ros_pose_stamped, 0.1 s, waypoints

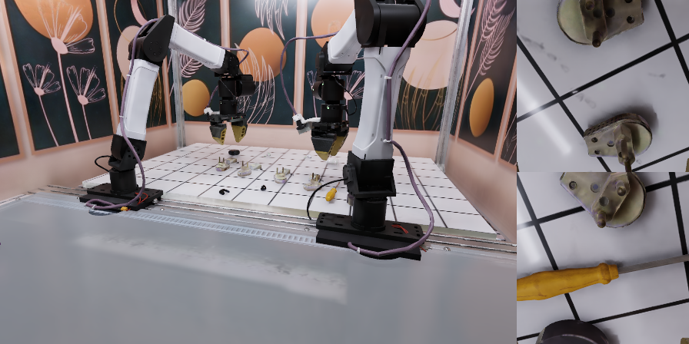R 225 -197 113, 0 0 -100, 97 -25 0, 59. L 319 143 114, 2 -2 -100, 89 -45 2, 60. Camera -599 -283 295, 91 32 -28, 33 -94 0
right_pose: {position: {x: 0.2248, y: -0.1966, z: 0.1126}, orientation: {x: 0.791, y: 0.612, z: 0.000, w: 0.000}}
right_gripper: {position: 0.0590}
left_pose: {position: {x: 0.3188, y: 0.1425, z: 0.1138}, orientation: {x: 0.850, y: 0.526, z: 0.004, w: 0.012}}
left_gripper: {position: 0.0600}

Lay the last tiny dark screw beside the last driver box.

right_pose: {position: {x: 0.2245, y: -0.1965, z: 0.1122}, orientation: {x: 0.793, y: 0.609, z: 0.001, w: -0.001}}
right_gripper: {position: 0.0596}
left_pose: {position: {x: 0.3134, y: 0.1507, z: 0.1144}, orientation: {x: 0.847, y: 0.531, z: -0.003, w: 0.002}}
left_gripper: {position: 0.0602}
